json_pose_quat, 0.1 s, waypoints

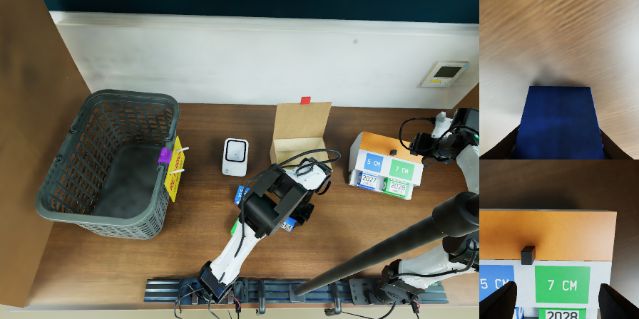R 396 -400 216, 55 -15 -82, -26 -97 0, 59. L 217 9 32, -23 13 -97, -49 -87 0, 42. Camera -119 211 940, 54 -3 -84, 0 -100 4
{"right": {"position": [0.396, -0.400, 0.216], "rotation": [0.038, 0.946, -0.126, 0.298], "gripper": 0.059}, "left": {"position": [0.217, 0.009, 0.032], "rotation": [0.035, -0.958, 0.254, 0.127], "gripper": 0.042}}

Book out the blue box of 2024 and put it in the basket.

{"right": {"rotation": [0.036, 0.947, -0.123, 0.296], "gripper": 0.060}, "left": {"position": [0.218, 0.009, 0.069], "rotation": [0.035, -0.958, 0.255, 0.126], "gripper": 0.036}}
